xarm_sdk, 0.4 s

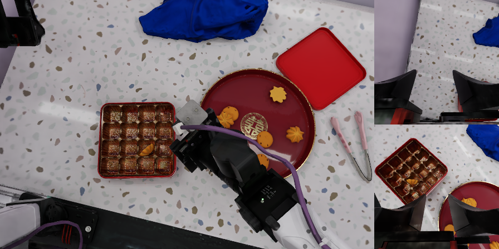R 253 37 119, 44 72 -54, 86 -52 1, 56. L 371 416 219, 68 15 -72, 22 -98 1, 89. Camera 145 19 735, 21 4 -98, 22 -97 1
right.set_servo_cartesian([253.3, 36.8, 119.3, 178.4, -57.5, 60.1])
right.set_gripper_position(531)
left.set_servo_cartesian([370.6, 415.9, 219.2, 179.6, -44.3, 12.8])
left.set_gripper_position(850)

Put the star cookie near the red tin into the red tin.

right.set_servo_cartesian([268.4, -23.5, 124.8, 177.3, -42.5, 65.8])
right.set_gripper_position(539)
left.set_servo_cartesian([370.4, 415.8, 219.0, 179.6, -44.2, 12.7])
